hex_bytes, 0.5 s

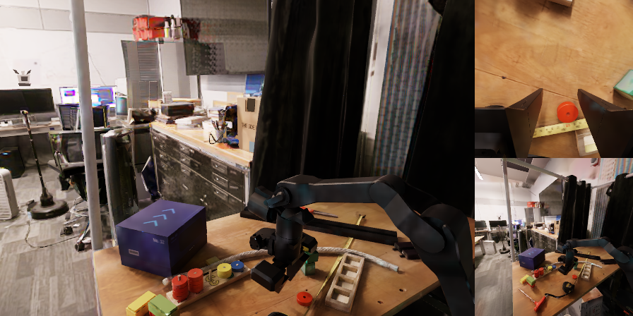R 100 468 593, -4 99 13, 67 -7 74, 46. Camera 506, -1 27 96, 100 2 0

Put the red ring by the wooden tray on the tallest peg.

6648AC7DB8A17137E674F
